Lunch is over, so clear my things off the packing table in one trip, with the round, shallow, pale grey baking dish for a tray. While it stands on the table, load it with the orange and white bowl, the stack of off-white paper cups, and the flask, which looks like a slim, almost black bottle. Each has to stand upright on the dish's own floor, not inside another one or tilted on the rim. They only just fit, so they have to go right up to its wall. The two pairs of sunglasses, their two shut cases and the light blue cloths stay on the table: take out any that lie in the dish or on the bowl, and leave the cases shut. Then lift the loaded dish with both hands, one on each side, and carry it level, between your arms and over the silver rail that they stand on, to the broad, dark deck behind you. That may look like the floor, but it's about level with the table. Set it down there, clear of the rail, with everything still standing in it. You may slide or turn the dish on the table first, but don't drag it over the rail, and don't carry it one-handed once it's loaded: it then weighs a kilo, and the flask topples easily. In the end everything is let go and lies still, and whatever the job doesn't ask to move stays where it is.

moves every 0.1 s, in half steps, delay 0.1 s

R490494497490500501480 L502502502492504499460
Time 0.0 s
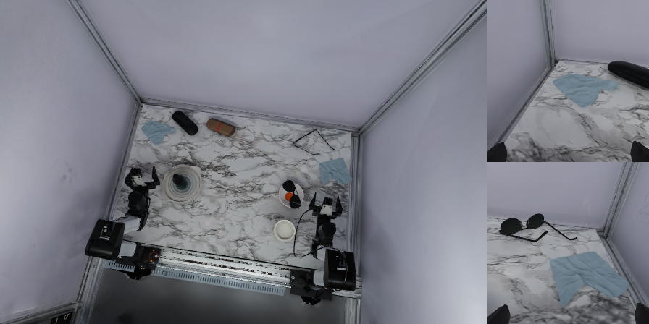C573 R594835316521515597597487481095 L385833346490516598600500510095

R479486495482502501480 L506506501486510498460
R464472491468502501486 L510508503473516498460
R454460492460504502500 L515500508469522496484
R454472490448508502500 L520502511461526494490
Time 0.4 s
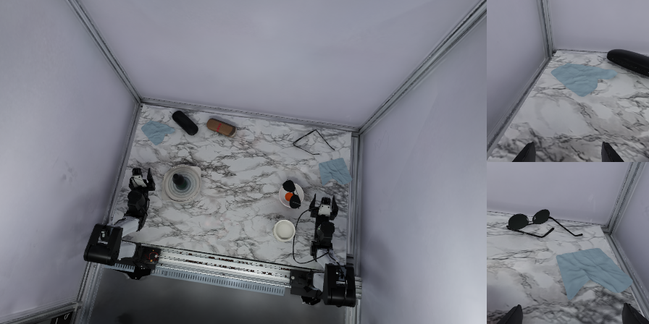C573 R589831315519520596598486484075 L385835345493524597600502507046

R457500482434512504500 L526512510455530494500
R458528472423514501500 L527526502449532493500
R460532463421516501500 L530534498445534496500
R462522459425516499500 L529532494445534496500
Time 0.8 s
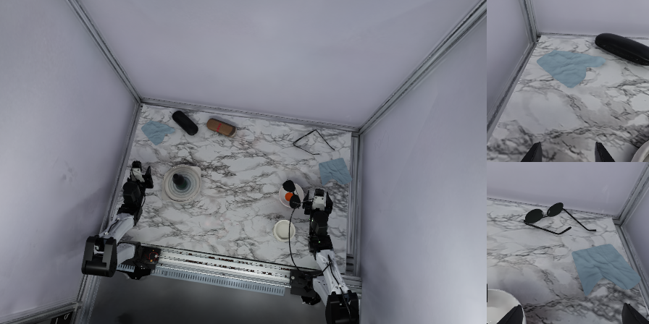C573 R580824316518541589598484487075 L387835347504541591600499496041

R464514459429516498500 L529522494449536495500
R465518457431516496500 L527520492449536495500
R465518455431514496500 L527528490447536494500
R465518453433514496500 L529528488447536494500
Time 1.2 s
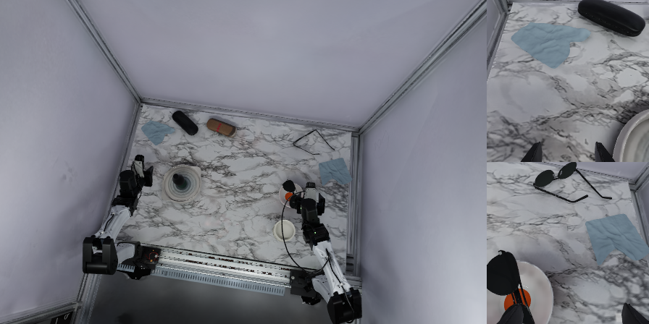C573 R571824314520566572598482490075 L390837348516561578598494484041

R463514453435514497500 L528524486447536494500
R461514453437514497500 L528520484449534493500
R459514451439512497500 L526516484449534493500
R457514452439510497500 L525516480450534491500
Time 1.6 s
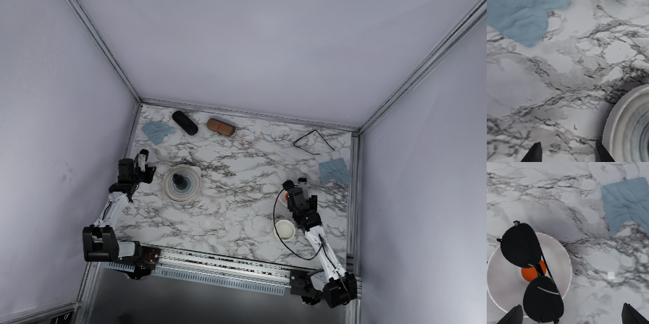C573 R564825312522584549597479492075 L393841349527577558595487472041

R456514450441508498500 L525514478450534491500
R471510456455506498500 L519510477462526491500
R478506457462506500500 L521506477460526492500
R482502458465506499500 L521504477458526490500
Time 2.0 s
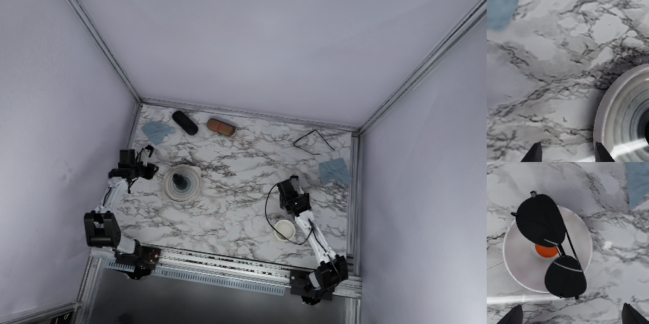C573 R557828309524593527597477494075 L395844348534587537591480464041

R484496470476504499500 L522502485454530488500
R487496478482502501500 L524504482452530489500
R495496477488500500500 L522506471448532487500
R498492484492500499500 L523504466446532488500
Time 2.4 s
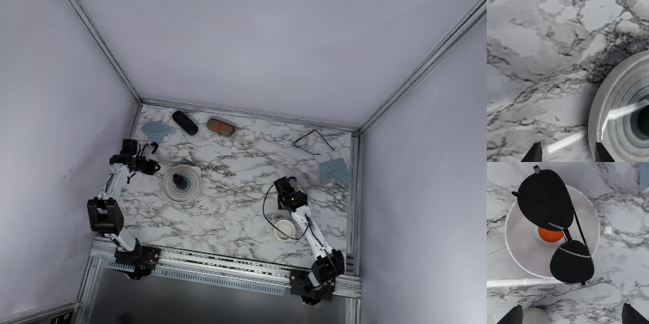C573 R555829307524596517597477495075 L397846350538591516586471459041

R498492488 L521496465458524488500
R497490490 L523496462458522488500
R497492492 L525492460456522488500
R497496494 L524488472460522488500
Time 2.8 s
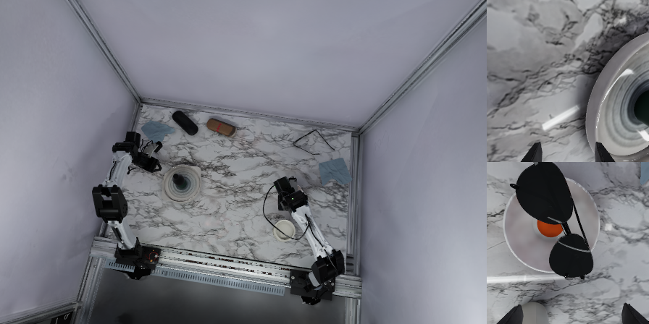C573 R555828305524596516597477495075 L398848350540592495582463456041

R499500496 L524492472462522487500
L523490460468516488500
L521482463476510489500
L518478469484506490500
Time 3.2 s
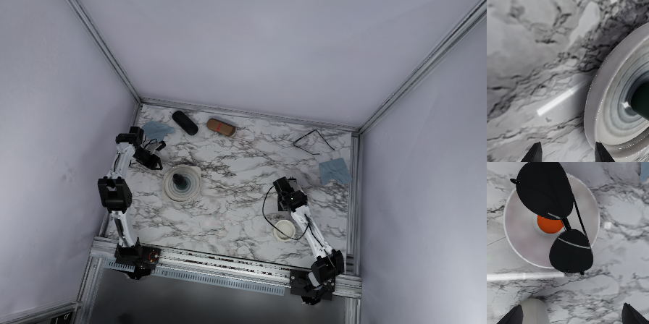C573 R555828304524596514597476495075 L398850350540590480578456455041

L517478477488504490500
L518480483493502491500
L518480485493502491500
L516484486493502491500
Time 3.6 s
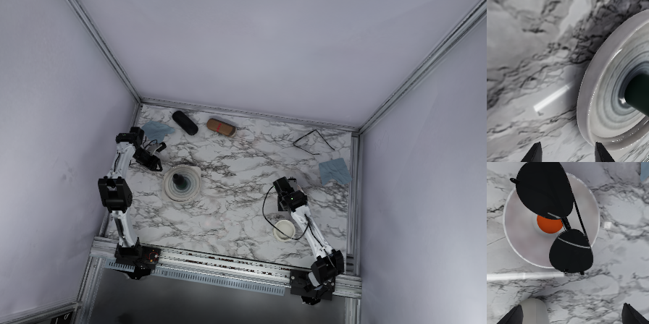C573 R555828304524596514597476495075 L399849348540589477576453455041

L511488490495502493500
L505494493
L501502496
L498504498
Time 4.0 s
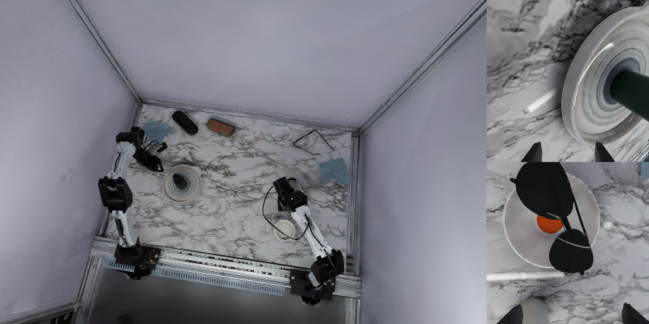C573 R555828304524596514597476495075 L401846347543586475574450456041

L498506500
L498506500
L496504503
L498504502
L498504502
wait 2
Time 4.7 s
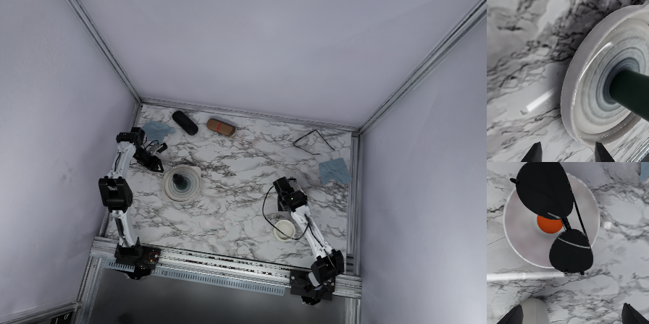C573 R555828305524596514597476495075 L401847347544586474574449456041

hold
R503510504500508498495 L507518493501500504500
R505522505497514494495 L518534483
R507534507493520493500 L523548478
R509542509491526491500 L528546482
R513542508492528489500 L524526497511498505500
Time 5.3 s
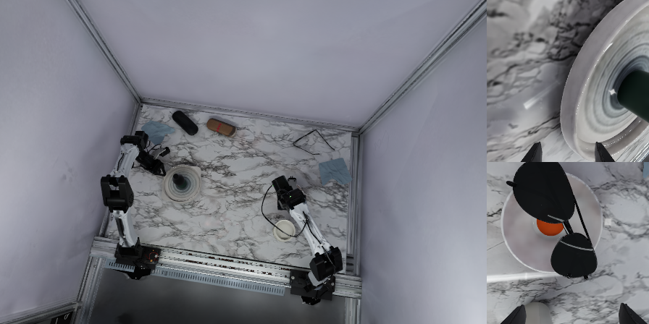C573 R554831306526596511597475491070 L403854343543585470574448457041

R519538505492530489500 L517514504512496502500
R524538501494526489500 L509504507512496502488
R500500500500500500500 L500500500500500500488
R500500500500500500500 L500500500500500500492
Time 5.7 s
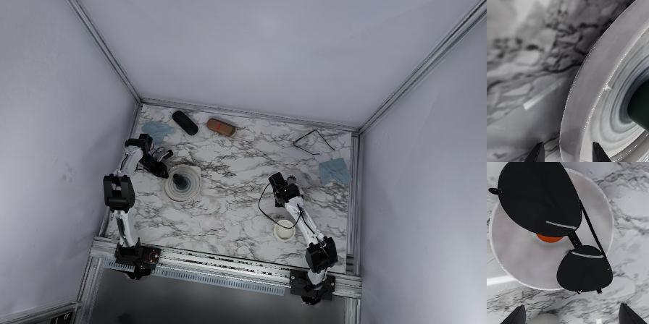C573 R554837307528596505595473482070 L405858342542586470574448457033

R502494498 L498494498
R506494499 L498494498
R506494497 L500494498
R516502496498504498500 L502492500
R525508494497508494500 L505492503502500500500
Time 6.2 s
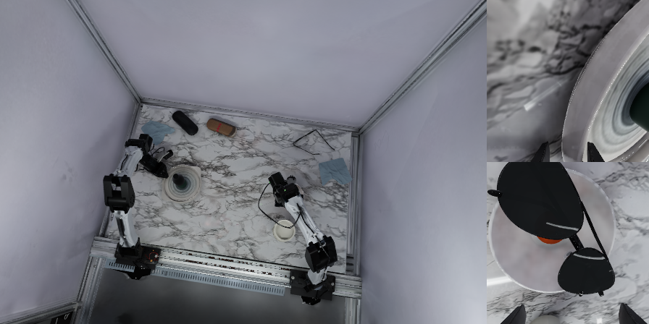C573 R554838307528596505595473482070 L405858342542586470574449457029

R533518493495512493500 L507492505504500499500
R537526491495514491500 L507492503506500499500
R539536488495512491500 L507492503
R536546487493508491500 L507492503
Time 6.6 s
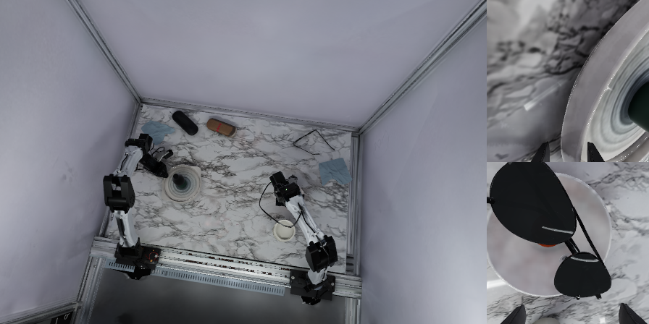C573 R555838308528596505594473479070 L405858342542586471574449457029

R534548487493506491500 L507492503506500499487
R531546489495504491500 L505492503504500499487
R527534492495502493500 L504492501504500499491
R525526490495502493500 L502492502
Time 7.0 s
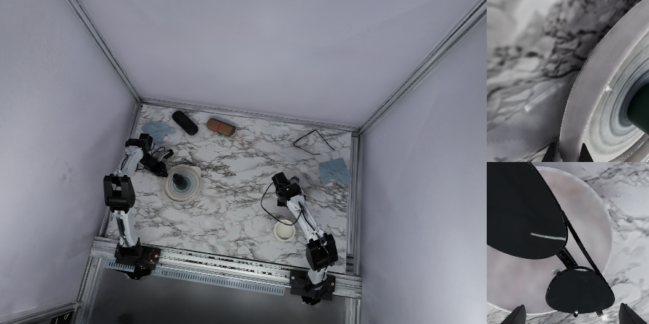C573 R557843308529596503593473477070 L406858343543586471574449456016

R523518489495502493500 L508492497
R522516487495502491500 L515490492
R522516485493500491500 L530488484
R522514485493500491500 L539486478
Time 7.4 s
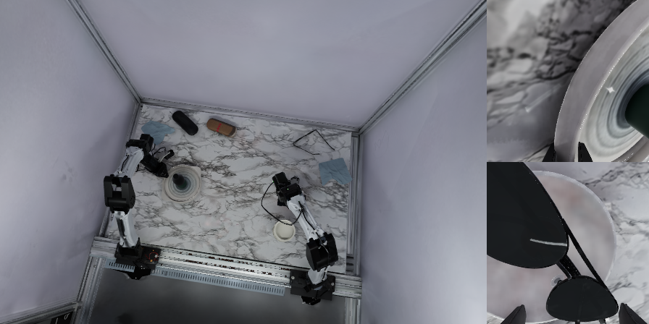C573 R558844308529596504593473476070 L407858342542586472574449456016

R520512485493500491475 L556486468
R515508490495500493475 L569486460
R507504495497500496484 L577486457
R503502495498500498494 L581486456
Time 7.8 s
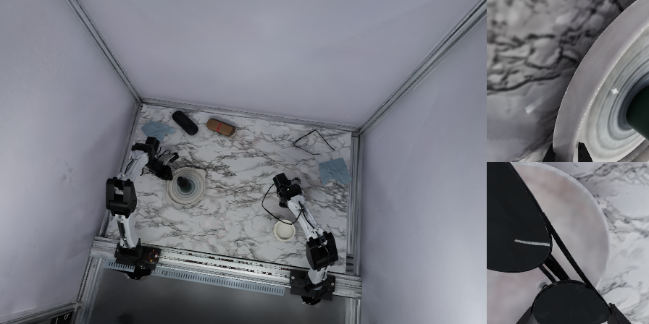C573 R560845307531595502592470476053 L413858338540587473575452454016

R502480498498500498494 L581486458497496494500
R504458497498500498494 L581486458499494494500
R516432496498500498504 L581486460499494492500
R524408497 L579486462499494492500
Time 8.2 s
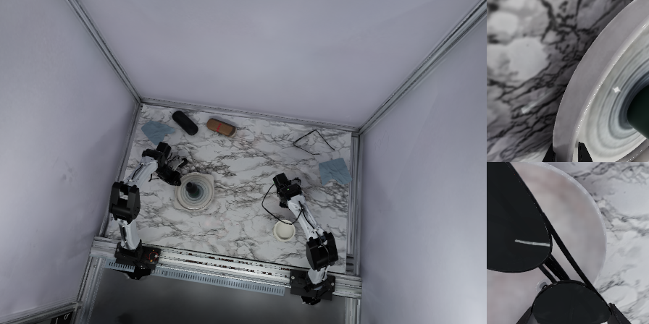C573 R560844307532595501592469477052 L423858331538588473575453453016

R522418499 L563486475497494492500
R545434489 L559488477497494492500
R562450483 L557488478497494492500
R572456481507496503500 L555488476499494492500
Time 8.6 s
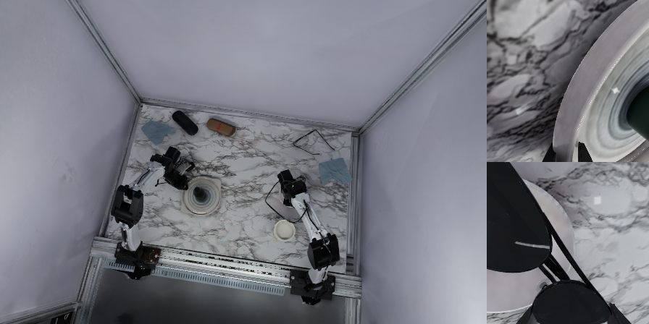C573 R565838307534594498591467476052 L432858327538588473576453454016

R582462480508496503500 L562488471499496492500
R581470486508494503500 L564488468499498490500
R574476493511492505500 L563488473499498490500
R575488499511492505500 L564488470499498490500
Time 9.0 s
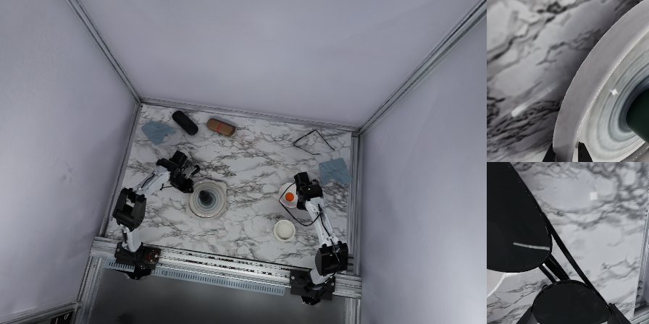C573 R579836302534594495591466475052 L438858323538589474576454454016

R575498499513492504500 L568486470499496492500
R561498503512490502500 L561486473497496492500
R548514507514490502500 L563486473497498492500
R533522515514490502500 L559488475499498490500
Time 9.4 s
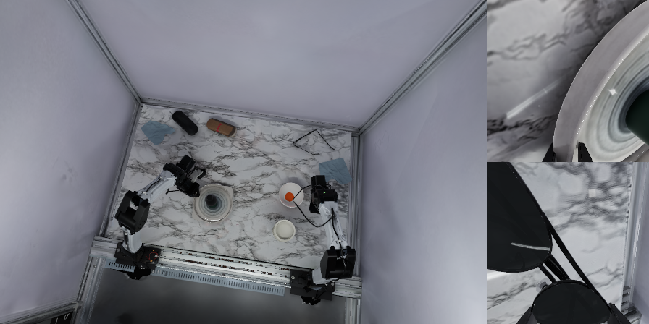C573 R592839299533594493591467475052 L446858318538588474576453454016

R525528517516492502500 L555488478499496492500
R515514522516492502500 L546488483499498492500
R510508525518494501500 L540488486499498492500
R506506527516496502500 L537488489501498492500
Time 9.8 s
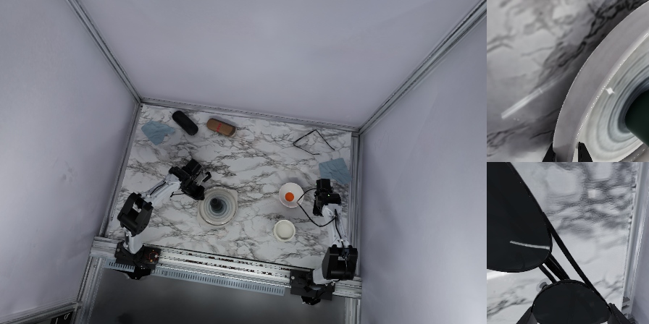C573 R596846297533594494592467478052 L451858315538588473576453455016

R503508524516496502500 L535488491501498492500
R505506521514498502500 L537488489501500492500
R505506520512498502500 L535488491501500492500
R501498520512498502500 L529488494501500492500
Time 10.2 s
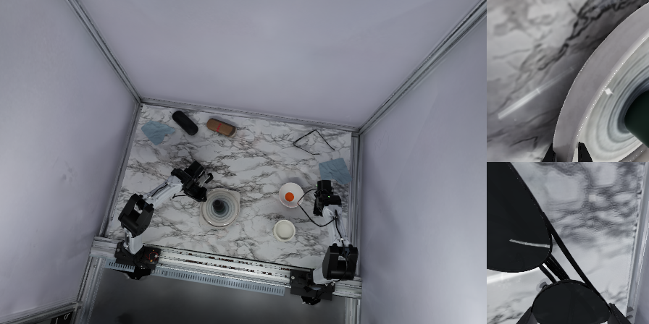C573 R597849298533594496592467478052 L454858313539588473577453456016

R499494518512498502500 L528488496501500492500
R496492517510498503500 L529488494501500492500
R496490517508498503500 L533488493501500492500
R496486517508498503500 L531488493501502492500
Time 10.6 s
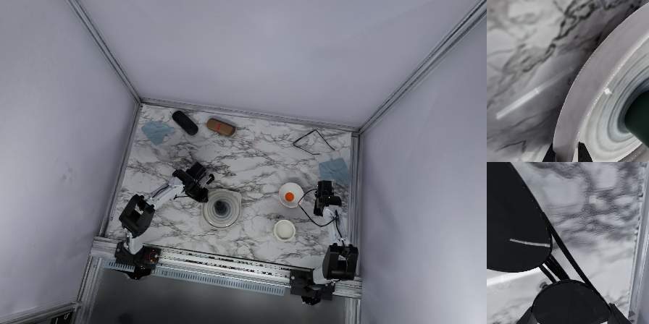C573 R598850298533594497592467478052 L456858312539588473577453457016

R496486517508498503500 L528488496501502492500
R496488515508498503500 L522488501503502492500
R496488515508500503500 L521488503503500492500
R496488513508500503500 L521488503503502492500
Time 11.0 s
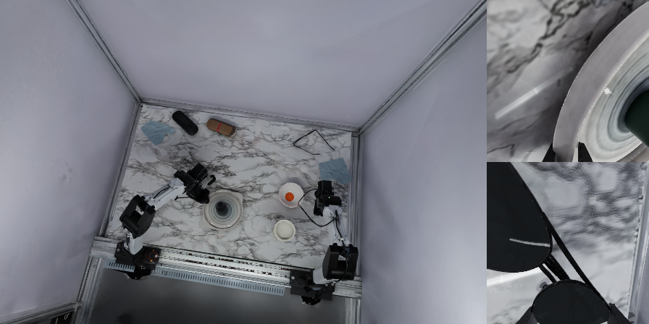C573 R598850299533594498592468478052 L457858311538588473577453457016

R495488511507500503500 L521488503503502492500
R495488509506500501500 L519488503503502492500
R497490507 L517488504501502492500
R497494507 L513490504501500494500
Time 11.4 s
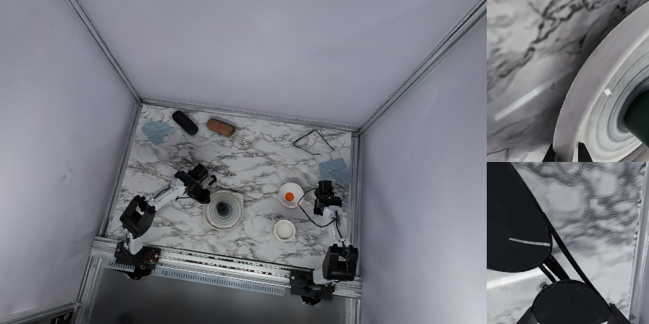C573 R598849299532595500592468477052 L458858311539588473576453456016

R497496505 L509490505
L508490503
L507490503
L507492503
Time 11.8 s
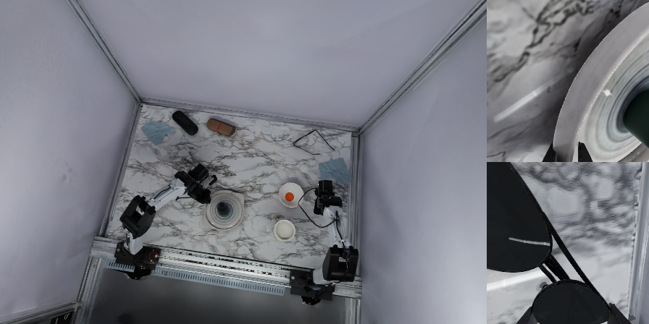C573 R598848300532595501592469477052 L459858311540588473576452456016

L505492503
L503492504
L503494504
L500496502
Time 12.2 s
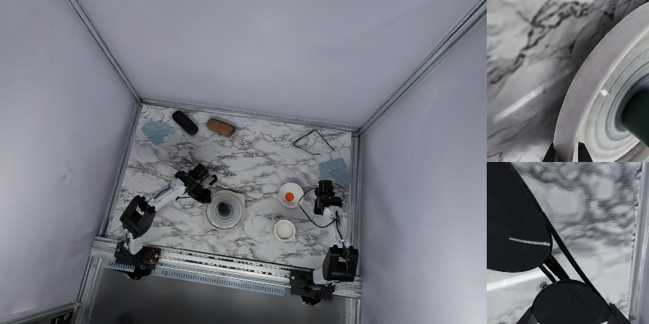C573 R598848300532595501592469477052 L459857311541587473575451456016

hold
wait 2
R502516500501500504500
R500528500501500508500
R500530498501500508500
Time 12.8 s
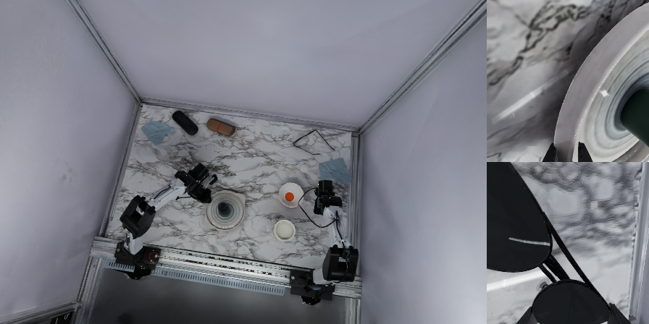C573 R597848301532595502592469477052 L460857311542587473575451456016

R499540492499500508500
R498544486495498509500
R496546486495498509500
R496544488495496509500 L496504501
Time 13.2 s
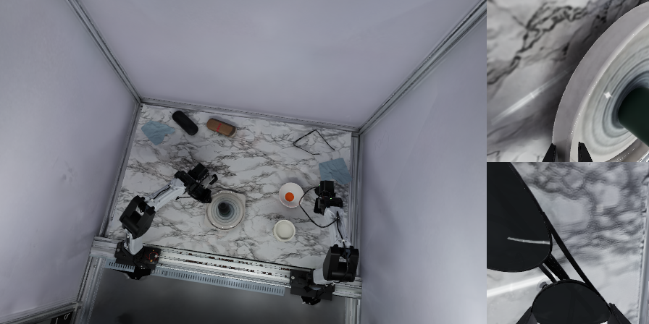C573 R598851302529596505593473474052 L460856311543587474574450456016

R496540486493496507500 L494512501
R496542484493496505500 L494516501
R498544484491496505500 L494516501
R497548482491496505500 L494516501
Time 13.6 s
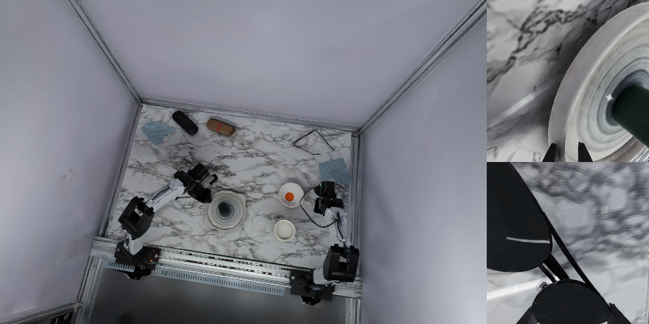C573 R597852302527596507593476473052 L460854311543586474574449456016

R497544482489496506500 L494516501
R497540480488494504500 L494514501
R497536480488494504500 L494514501
R497534480488494504500 L494514501
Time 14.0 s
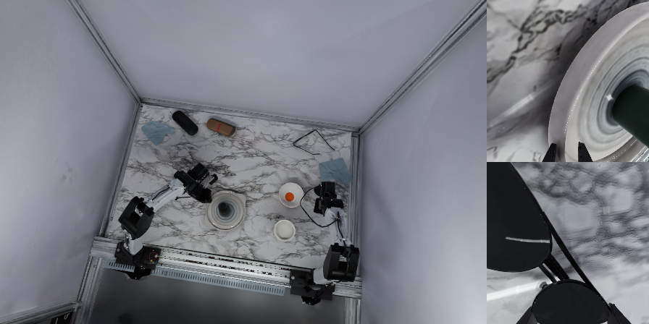C573 R597854303525596508594478473052 L460854311543586474574449456016

R497532478488496504500 L494514501
R497532478488496502500 L494514501
R497530480488496502500 L494512501
R498520488492498501500 L496506501
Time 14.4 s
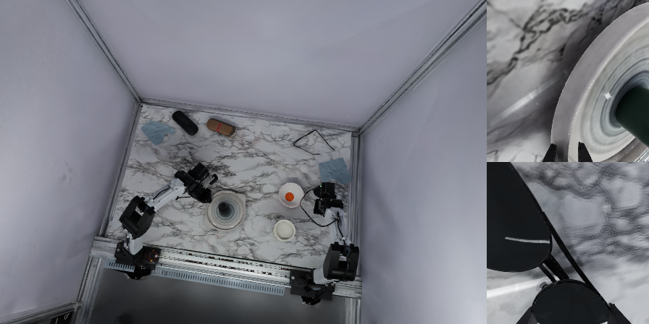C573 R597856301524597505594478475052 L460856311543586473574450456016

R499508496 L496502501
hold
hold
hold
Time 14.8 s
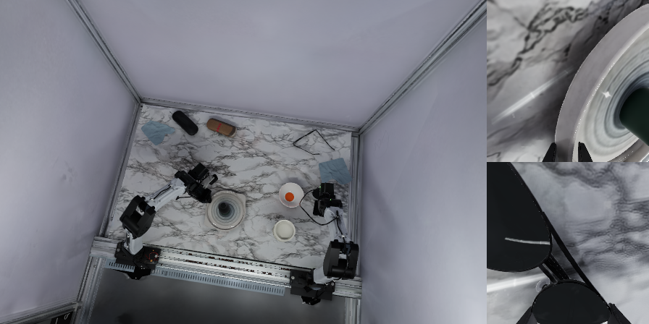C573 R597858300524597503595478477052 L460856311542587473575451456016

hold
R500498500500500500515
R500498500500500500515
R500498500500500500512
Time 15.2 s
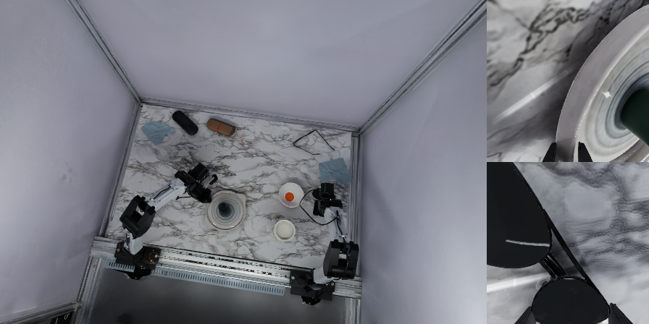C573 R597858300524597503595478477060 L460856311542587474575451456016

hold
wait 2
R494472499
R488448498
R479412495
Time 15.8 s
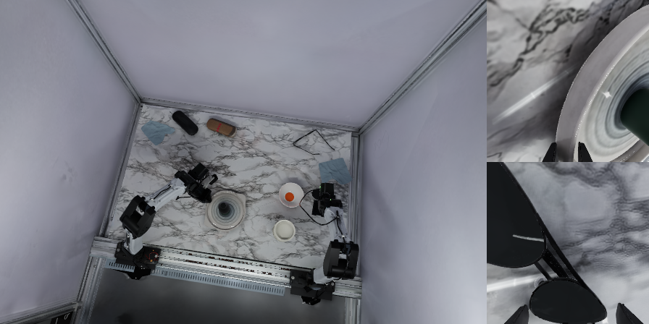C573 R597858300524597502595477477066 L460856311542587474575451456016

R474380502
R447384510508494501500
R424410507509488505500
R413440500503484506500
